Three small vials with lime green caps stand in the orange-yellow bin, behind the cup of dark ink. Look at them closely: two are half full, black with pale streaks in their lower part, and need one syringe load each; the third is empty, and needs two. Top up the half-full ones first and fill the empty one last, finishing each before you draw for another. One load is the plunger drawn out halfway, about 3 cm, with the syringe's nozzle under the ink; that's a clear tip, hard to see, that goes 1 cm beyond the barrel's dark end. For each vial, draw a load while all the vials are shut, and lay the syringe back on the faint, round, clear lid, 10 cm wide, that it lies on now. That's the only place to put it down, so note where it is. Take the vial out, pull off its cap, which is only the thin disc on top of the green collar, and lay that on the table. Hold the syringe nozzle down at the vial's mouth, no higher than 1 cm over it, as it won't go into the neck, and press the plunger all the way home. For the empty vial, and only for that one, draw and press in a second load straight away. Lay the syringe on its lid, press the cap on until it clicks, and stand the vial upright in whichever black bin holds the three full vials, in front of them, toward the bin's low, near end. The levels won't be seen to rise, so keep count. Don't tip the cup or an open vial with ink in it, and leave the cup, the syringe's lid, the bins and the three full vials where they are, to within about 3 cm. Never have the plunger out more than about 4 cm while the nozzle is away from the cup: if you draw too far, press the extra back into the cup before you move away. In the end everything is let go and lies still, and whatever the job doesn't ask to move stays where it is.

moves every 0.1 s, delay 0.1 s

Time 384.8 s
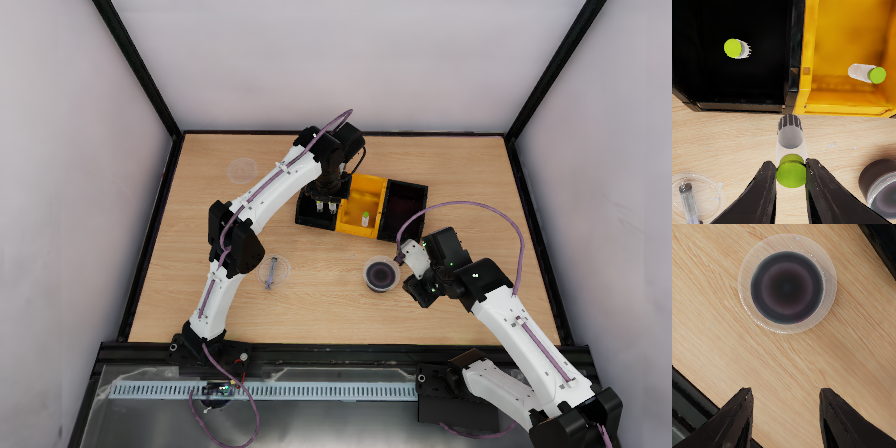C560 R544704327472591530572499569035 L497701383506599515598496482015

L487494524504505498490
L494496519505505497490
L502497512505506497490
L506500508504506497490
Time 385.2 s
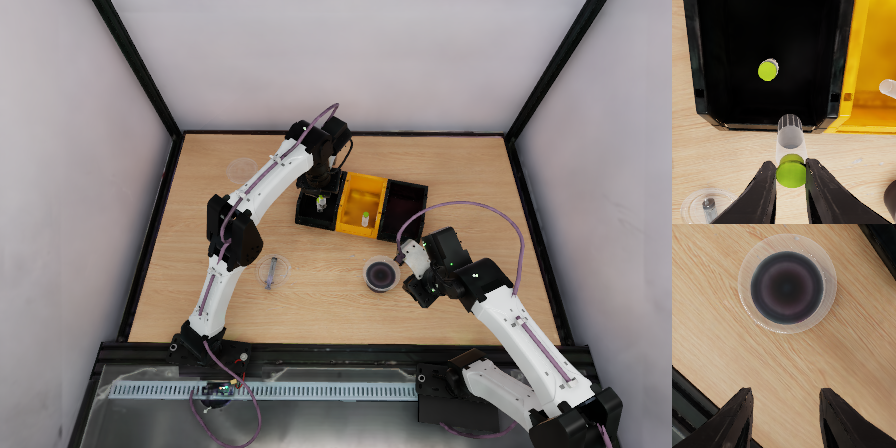C560 R544704327472591530572499569035 L491704389504599513598498483015

L504503506502505498490
L503503506502504499490
L502503505502503499490
L502501504502503499490
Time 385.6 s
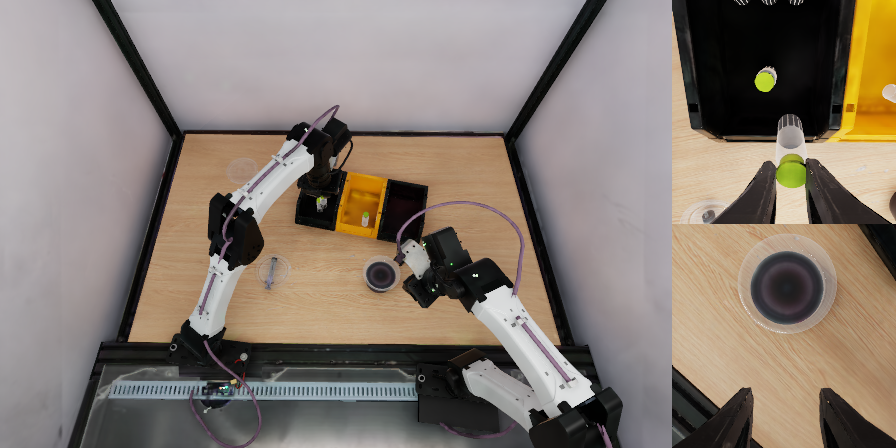C560 R544704327472591530572499569035 L492707390504599513598498481015

L501500504502503498490
L501499505502503498490
L501499505502503498490
L502496504503503498490
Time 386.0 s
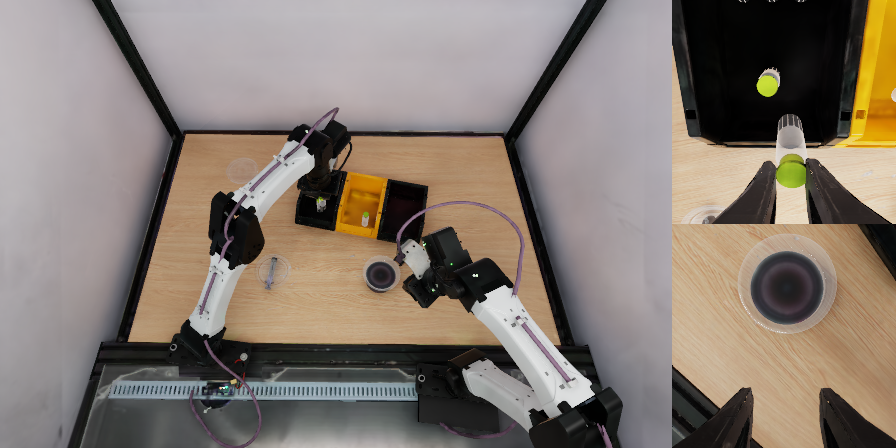C560 R544704327472591530572499569035 L491710391504599512598499481015

L504494502503503498490
L504492501503503498490
L504490501503503498490
L504490501503503498490
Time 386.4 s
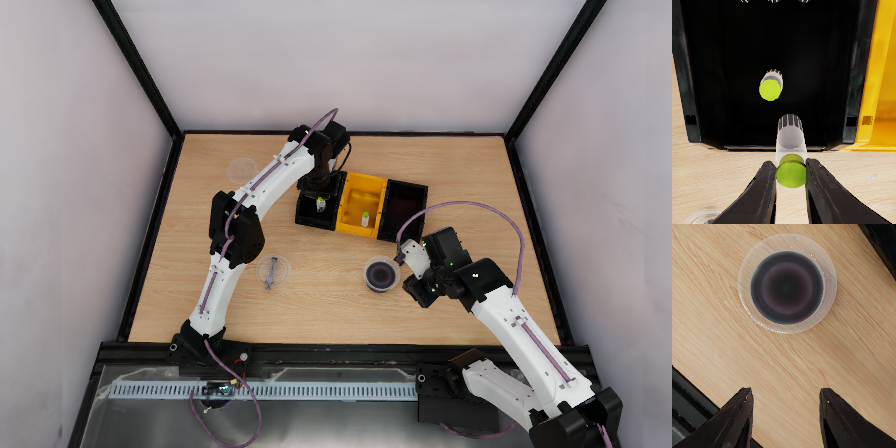C560 R544704327472591530572499569035 L491711392503599511598499480015

L504490501503503498490
L504490501503503498490
L504491501503502498490
L503491500503502498490
L503491500502501498490
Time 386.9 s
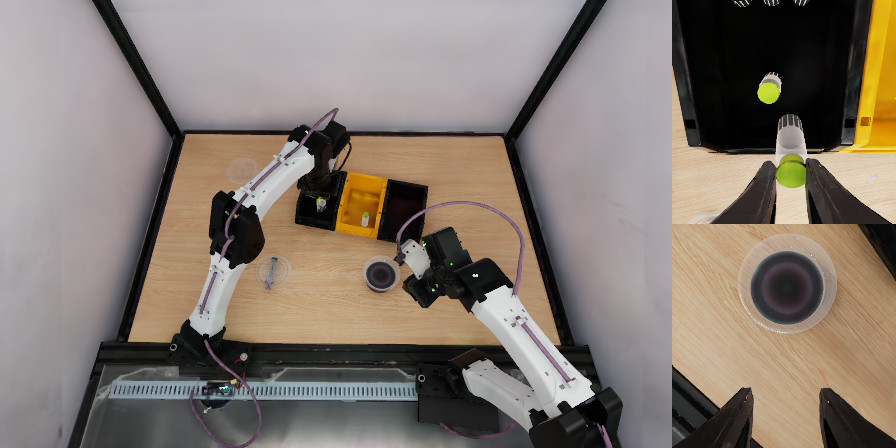C560 R544704327472591530572499569035 L491711392504599512598499479015

L502492499
L501491498
L501491498
L500492499
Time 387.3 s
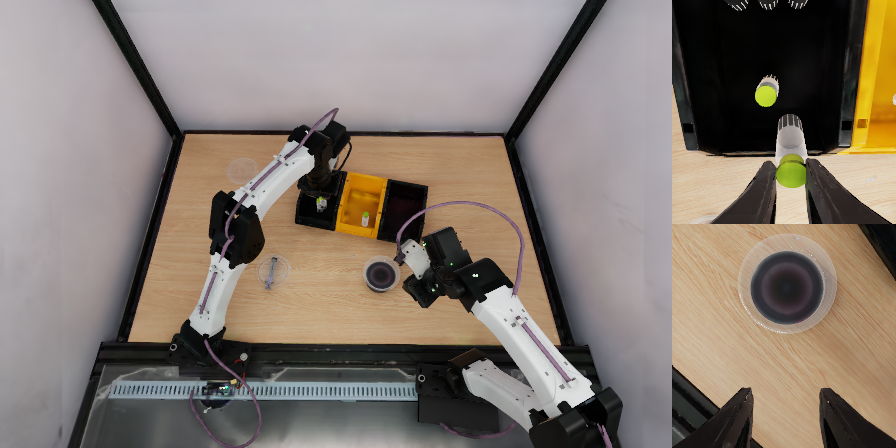C560 R544704327472591530572499569035 L491711392505599513598498478015

L500493499
L499496499
hold
hold
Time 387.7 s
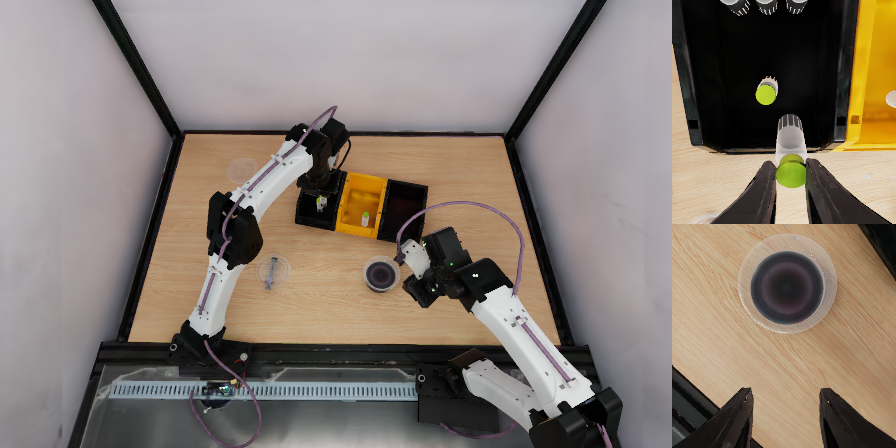C560 R544704327472591530572499569035 L492709392506599514597497478015

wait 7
L500509500498500502490
L500516500496500503490
L500526500495500504490
L501535502494500504490
L501536502494500504490
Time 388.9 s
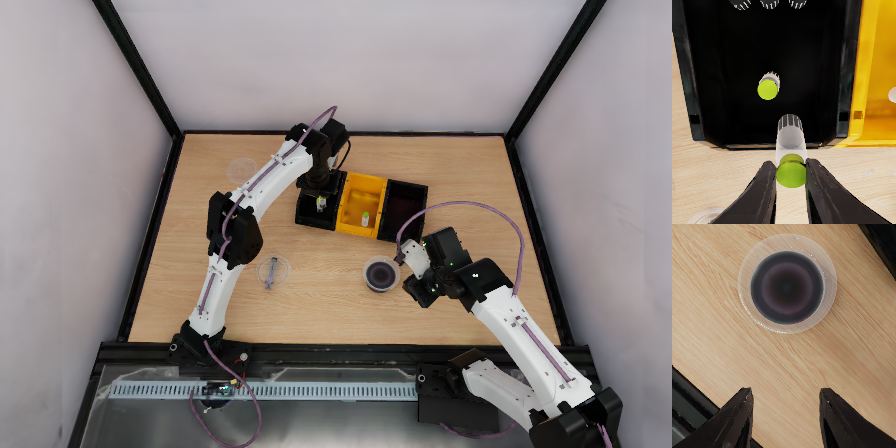C560 R544704327472591530572499569035 L491709392505599513598498478015

L501540502495500504490
L502539502496500503490
L502537503497500502490
L503533505
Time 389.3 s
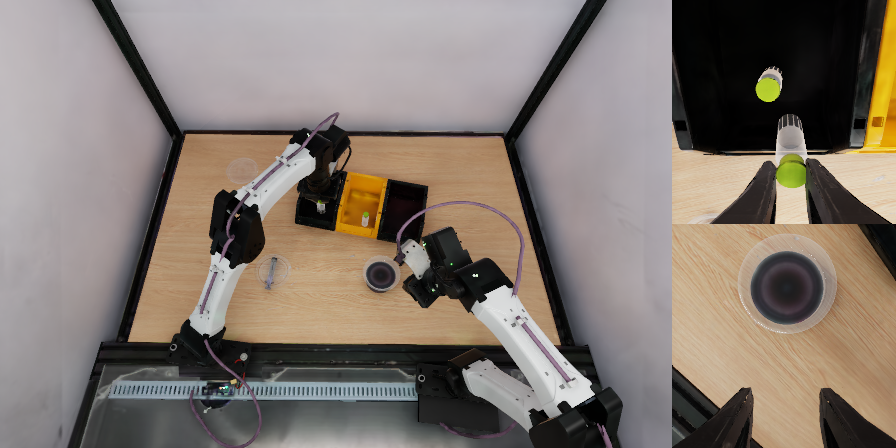C560 R544704327472591530572499569035 L491715391503600509598500478015

L503530506
L503528505
L503527504
L503527503
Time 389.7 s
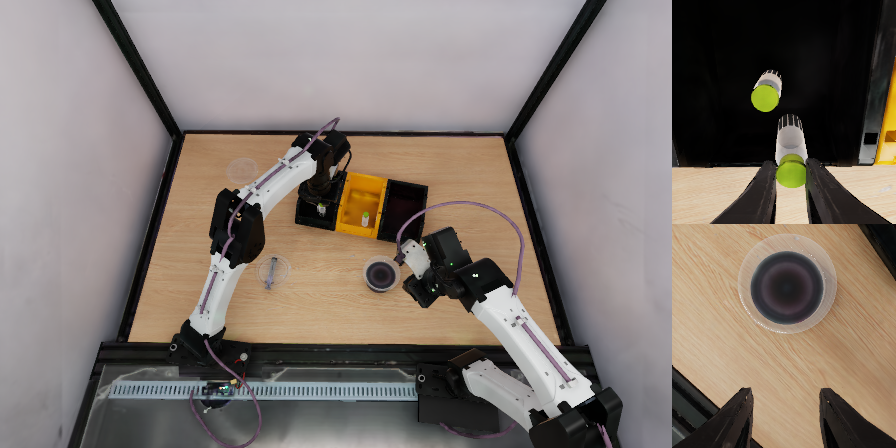C560 R544704327472591530572499569035 L491719391503600509598500478015

L503527503
L502524503
L502521503
L502519503
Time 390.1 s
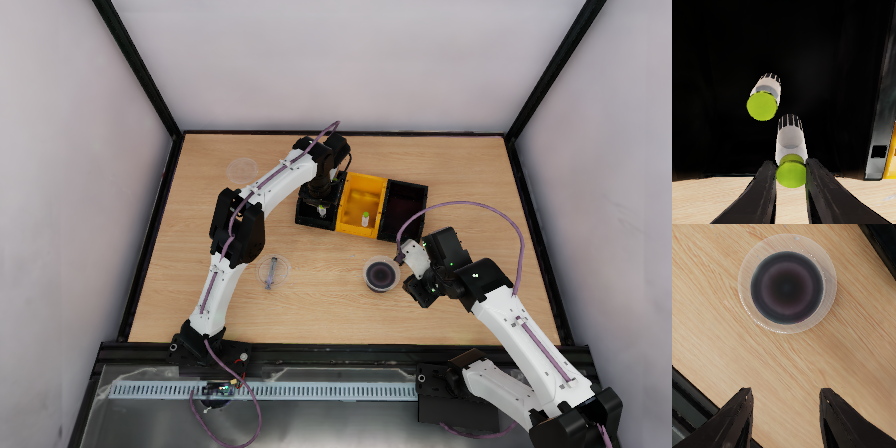C560 R544704327472591530572499569035 L491722391503600509598499478015

L502517502
L502517502
L502517502
L501517502
L500515501
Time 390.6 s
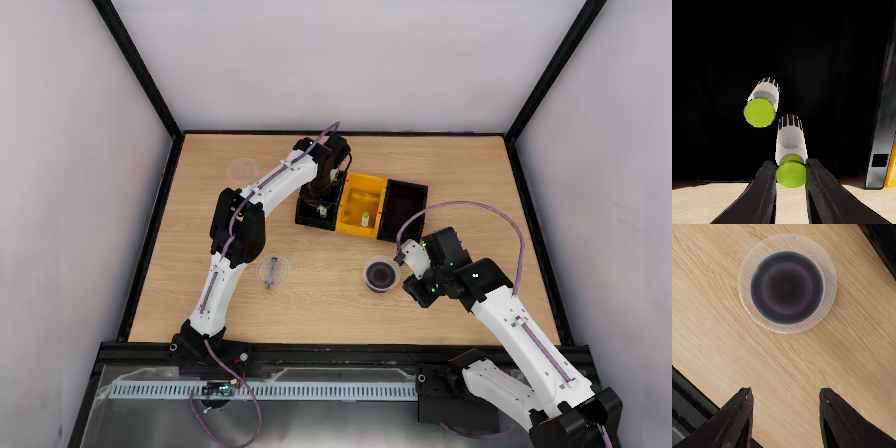C560 R544704327472591530572499569035 L491724392503600509598499478015

L499509500
L499503499
L500499499
hold
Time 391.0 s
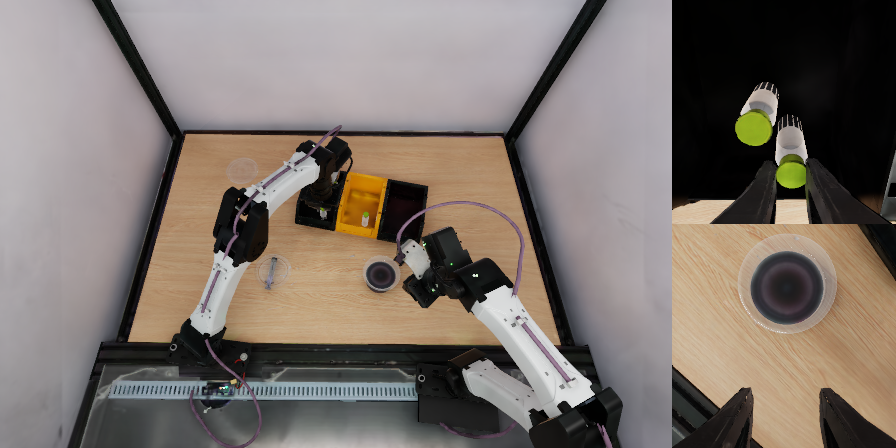C560 R544704327472591530572499569035 L491726392502600508598500478015

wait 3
L499499499500500500514
L499499499500500500514
L499499499500500500513
L501496501
L501495502
